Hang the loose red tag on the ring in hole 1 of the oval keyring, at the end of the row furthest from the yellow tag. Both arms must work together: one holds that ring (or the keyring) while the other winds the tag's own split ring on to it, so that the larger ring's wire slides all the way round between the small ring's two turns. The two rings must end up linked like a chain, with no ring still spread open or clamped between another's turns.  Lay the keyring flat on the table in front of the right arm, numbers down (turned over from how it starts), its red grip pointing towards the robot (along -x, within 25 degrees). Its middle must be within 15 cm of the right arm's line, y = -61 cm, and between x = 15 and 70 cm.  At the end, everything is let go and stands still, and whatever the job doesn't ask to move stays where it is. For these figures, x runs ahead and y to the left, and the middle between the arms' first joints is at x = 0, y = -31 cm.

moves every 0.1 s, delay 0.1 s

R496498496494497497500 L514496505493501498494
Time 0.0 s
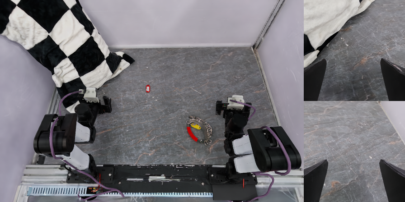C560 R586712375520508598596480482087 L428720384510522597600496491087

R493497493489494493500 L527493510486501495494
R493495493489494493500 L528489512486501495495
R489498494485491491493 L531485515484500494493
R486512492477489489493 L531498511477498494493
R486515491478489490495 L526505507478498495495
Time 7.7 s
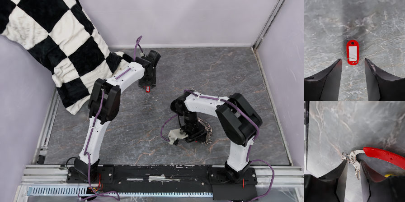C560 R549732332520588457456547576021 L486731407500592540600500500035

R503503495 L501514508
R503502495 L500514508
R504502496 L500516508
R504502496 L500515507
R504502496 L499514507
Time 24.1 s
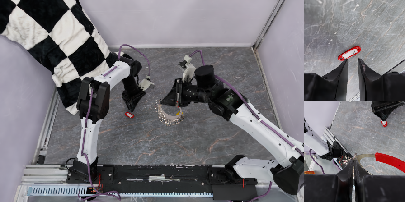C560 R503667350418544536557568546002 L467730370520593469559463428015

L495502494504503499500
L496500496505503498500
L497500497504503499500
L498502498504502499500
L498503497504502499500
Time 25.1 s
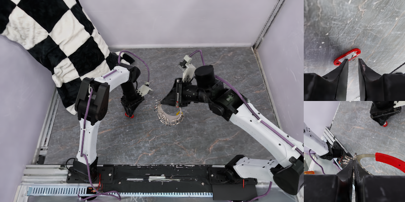C560 R503667350418544536557568546002 L465734366520593468557463426015

L499497499503501500500
L499496499503501500500
L499496500
L499498501
hold
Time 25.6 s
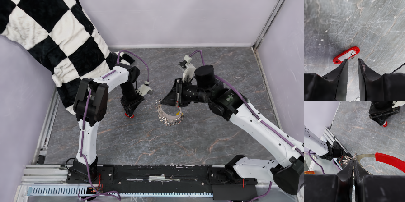C560 R503667350418544536557568546002 L465733366521593470556464426015

L498502500
L498502500
hold
hold
hold
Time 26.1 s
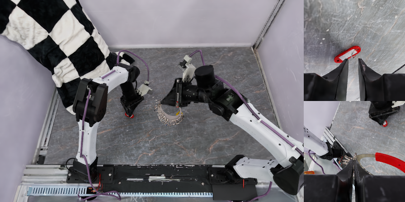C560 R503667350418544536557568546002 L465733366520594471556465425015

hold
L501503499
L503505499
L503507498
L503509498
L503509497
L503509497
L503508497
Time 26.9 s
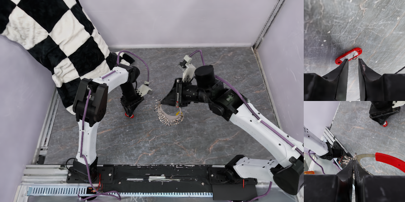C560 R503667350418544536557568546002 L465734367520594472556466425015

L503507497
L503506497
L503505497
L503505497
L502505497
L502505497
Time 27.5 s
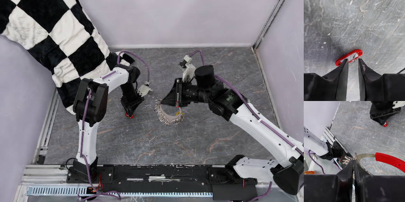C560 R503666350418544536557568546002 L466735367520594472556466424015

L501505498
L500505498
L500504498
L500503499
L500503499
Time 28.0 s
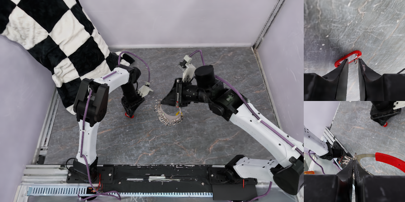C560 R503666350418544536557568546002 L466735366520594472555466424015

L500503499
L500503499
L500503499
L500503499
L500503499
L500503499
L500503499
L500503499
L500501499
L500499498
L501499497
L502499495
L502499496500500500486
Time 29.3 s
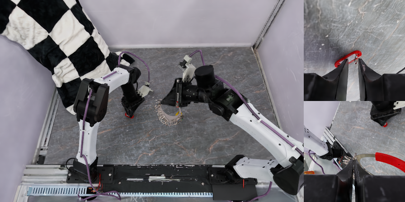C560 R503666350418544536557568546002 L466735366520594472556465425015

L502500496500500500486
L501499497500500500493
hold
hold
hold
